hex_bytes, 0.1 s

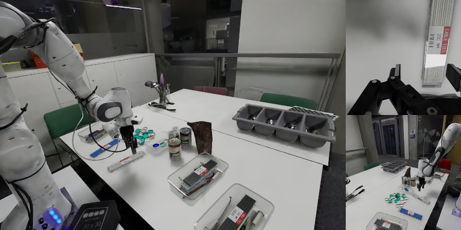R -263 532 750, -1 100 1, -64 -1 77, 69. Camera 627, -3 41 91, 100 7 0

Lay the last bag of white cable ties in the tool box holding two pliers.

810849836800800800342
